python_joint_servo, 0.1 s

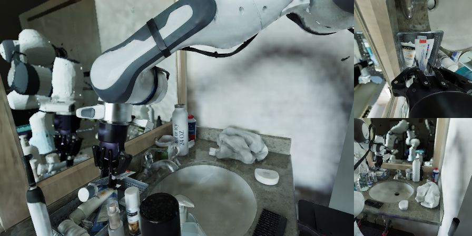R joints 14 28 0 -95 16 128 -88, 665 217 114, 3 23 -97, -100 -3 -4, 31. Camera 274 455 397, 53 -81 -26, -84 -54 -3
arm.servo_j([0.250, 0.490, 0.006, -1.665, 0.272, 2.228, -1.529])
arm.gripper.move(0.031)

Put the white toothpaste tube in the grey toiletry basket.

arm.servo_j([0.259, 0.491, 0.006, -1.657, 0.262, 2.212, -1.510])
arm.gripper.move(0.000)
